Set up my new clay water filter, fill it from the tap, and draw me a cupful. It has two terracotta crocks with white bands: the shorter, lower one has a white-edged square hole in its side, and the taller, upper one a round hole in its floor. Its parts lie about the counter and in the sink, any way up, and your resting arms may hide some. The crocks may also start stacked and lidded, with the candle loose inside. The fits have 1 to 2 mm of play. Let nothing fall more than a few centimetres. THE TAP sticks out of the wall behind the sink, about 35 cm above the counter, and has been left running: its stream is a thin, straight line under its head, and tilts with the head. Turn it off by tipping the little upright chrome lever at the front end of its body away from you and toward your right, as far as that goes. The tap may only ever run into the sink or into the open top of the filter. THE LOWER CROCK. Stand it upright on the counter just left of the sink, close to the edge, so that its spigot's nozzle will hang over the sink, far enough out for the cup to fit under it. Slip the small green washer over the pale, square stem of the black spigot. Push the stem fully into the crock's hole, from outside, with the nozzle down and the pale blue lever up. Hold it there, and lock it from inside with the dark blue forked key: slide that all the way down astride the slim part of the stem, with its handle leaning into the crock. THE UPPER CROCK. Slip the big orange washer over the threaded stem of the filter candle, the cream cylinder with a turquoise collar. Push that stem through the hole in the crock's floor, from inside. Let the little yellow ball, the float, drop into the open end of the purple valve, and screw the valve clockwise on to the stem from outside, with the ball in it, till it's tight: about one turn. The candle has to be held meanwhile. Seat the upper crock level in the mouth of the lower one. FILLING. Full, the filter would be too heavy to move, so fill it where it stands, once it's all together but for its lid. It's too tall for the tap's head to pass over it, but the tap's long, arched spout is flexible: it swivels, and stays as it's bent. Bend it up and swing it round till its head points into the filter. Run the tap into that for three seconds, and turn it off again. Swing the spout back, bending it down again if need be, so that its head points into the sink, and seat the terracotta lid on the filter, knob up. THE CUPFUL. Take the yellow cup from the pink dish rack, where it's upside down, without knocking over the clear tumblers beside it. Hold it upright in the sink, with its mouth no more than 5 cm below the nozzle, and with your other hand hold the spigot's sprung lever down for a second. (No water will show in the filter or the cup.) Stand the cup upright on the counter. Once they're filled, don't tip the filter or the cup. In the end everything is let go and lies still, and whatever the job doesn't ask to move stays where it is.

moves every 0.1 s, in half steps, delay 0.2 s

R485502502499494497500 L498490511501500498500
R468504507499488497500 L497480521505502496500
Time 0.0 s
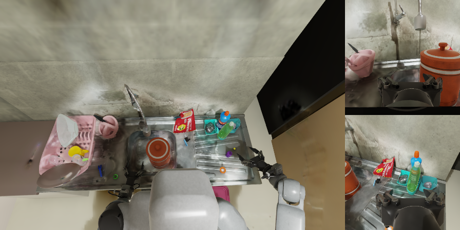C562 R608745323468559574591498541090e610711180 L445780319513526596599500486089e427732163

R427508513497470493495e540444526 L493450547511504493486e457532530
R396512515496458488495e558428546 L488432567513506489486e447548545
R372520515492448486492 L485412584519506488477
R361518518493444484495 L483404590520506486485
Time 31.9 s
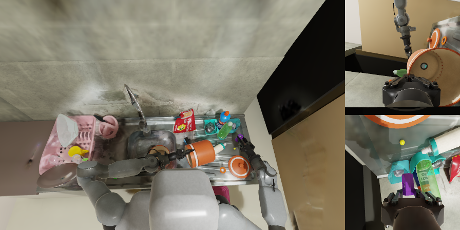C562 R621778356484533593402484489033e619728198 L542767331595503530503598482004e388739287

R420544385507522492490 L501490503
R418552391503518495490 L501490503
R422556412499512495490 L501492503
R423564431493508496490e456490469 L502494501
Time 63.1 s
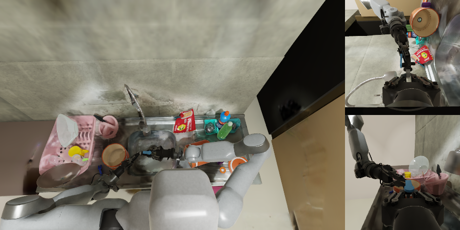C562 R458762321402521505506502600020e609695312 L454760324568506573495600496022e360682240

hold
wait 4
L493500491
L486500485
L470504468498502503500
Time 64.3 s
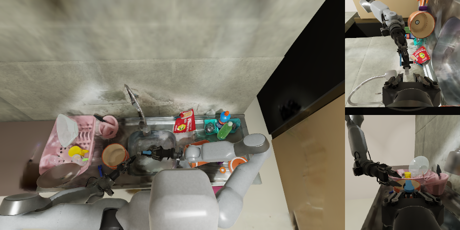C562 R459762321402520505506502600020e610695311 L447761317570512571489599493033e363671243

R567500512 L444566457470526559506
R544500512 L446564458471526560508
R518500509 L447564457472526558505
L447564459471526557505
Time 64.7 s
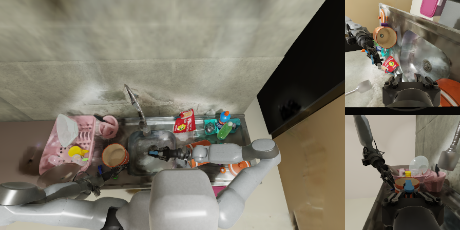C562 R469762321402520505505502600020e617693304 L434777308566555551447582479038e373649251

L444562464468528558500e556456573
L445558472471528557505e556470582
Re505508496 L443558475471528557500
Re505510496 L448552478471526553500
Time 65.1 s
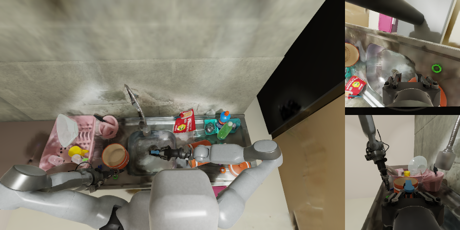C562 R471762322402520506506502600020e618693303 L420792300540588525414546477044e384638263

L451548485474524547500
L466534491482518534500
L481522496488512521500
L492510498495504509500
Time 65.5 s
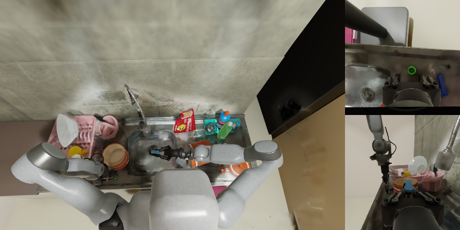C562 R471762322402520506506502600020e619694302 L408801295509600504401510487047e393638279

L500504500
hold
hold
L503510499
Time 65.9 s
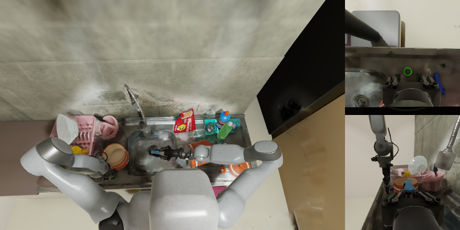C562 R471762322402520505506502600020e619694302 L405804295500600499400500491047e395640286

L502516501
L502530501
L502542504
L503536499
L502524501
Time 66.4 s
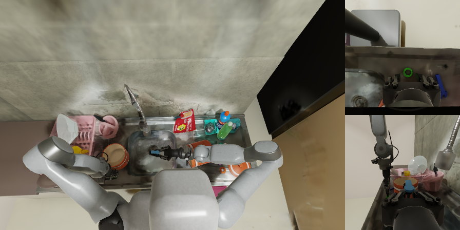C562 R471762322402520505506502600020e619694302 L405808295500600499400500491047e394644288

L501512503
L501508503
L501504503500502500472
L501504503500502500472
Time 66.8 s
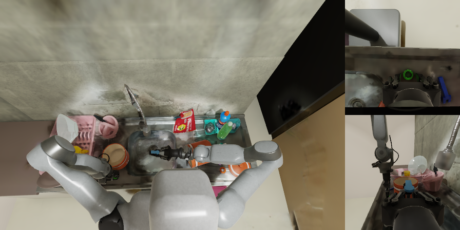C562 R471762322402520505506502600020e619694302 L405813294500600498400500491047e392649290

L506498501501502498480e496506500
L504498500501500498490
L504500500501500498490
L502500501500500500490
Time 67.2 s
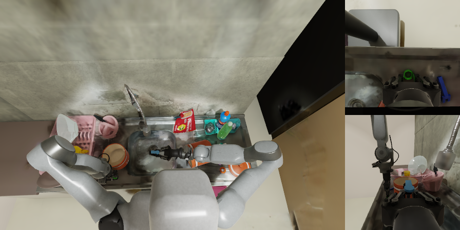C562 R471762322402520505506502600020e619694302 L405812295500600498400500491030e392649290

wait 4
R500488496500498504490 L502490501
R500478488499496509490 L500482500
R501450475499494518490 L512456500504502493490
R502428462497492524490 L525436496505506487490
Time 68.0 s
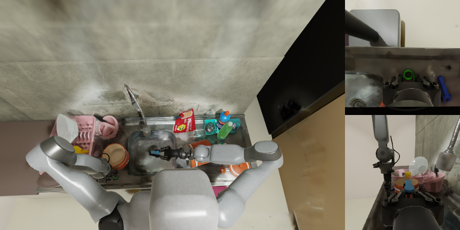C562 R471761321402518504505502600020e619694301 L405811295500600498400500491030e392647289

R502418457496490526490 L553414501511514469490
R502418457496490526490e522524471 L577402508517520456490
R501440470498494520490e520530475 L578398518520520454490
R503462483498498515490 L577396527521520452490e491462397
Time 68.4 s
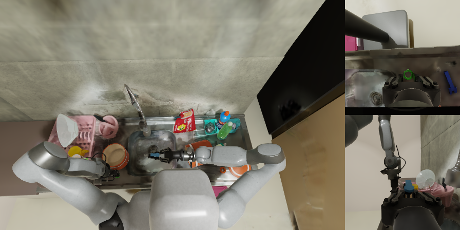C562 R471747312400502497497504600020e622695298 L414797295517598503401517500030e394636277

R501484494499498506490 L575396531521520452490e484480406
R501496498 L572394536524522452490
Re506516490 L571392533524522452490
R500498504e508520486 L568392534524522452490
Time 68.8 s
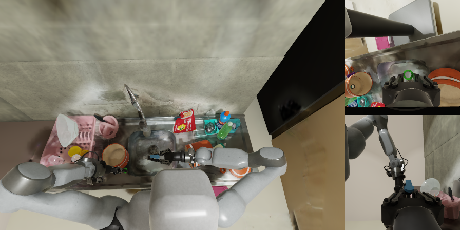C562 R471740309400494494494505600020e624699295 L433776299552585511415549520030e392629259

R500500504 L569392529524522452490
L569390529527524451490
L565396525525522454490
L558402523523520458490
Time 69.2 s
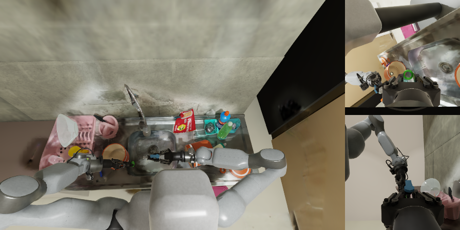C562 R471740309400494494494505600020e625701294 L448753305581558512443571542030e386632249

Re507516488 L544428517517514468490
Re508518486 L528454512511508481490
L511480504505504491490
L503494502e491512495
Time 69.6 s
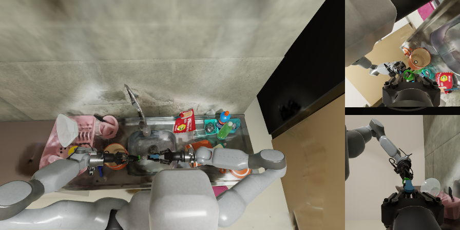C562 R471740309400494494494504600020e625702293 L459735308594534508468576557030e378641246

Le493508496
hold
hold
hold
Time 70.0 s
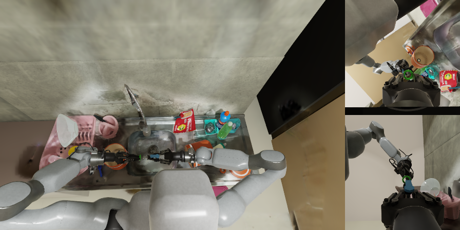C562 R471740309400494494494505600020e626703292 L460734308595531507471576558030e377643246

hold
hold
hold
L502500501
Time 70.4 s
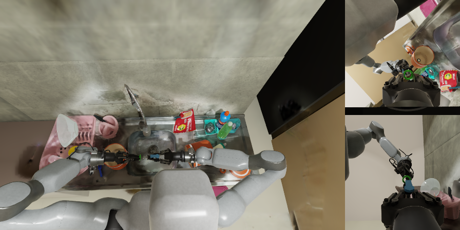C562 R471740309400494494494505600020e626703292 L460734309595531507471575559030e377642246

L503500502499502502490
L509502501497506505490
L511506502495508509490
L513508501498506508490
L513508501500504504490
L511506497
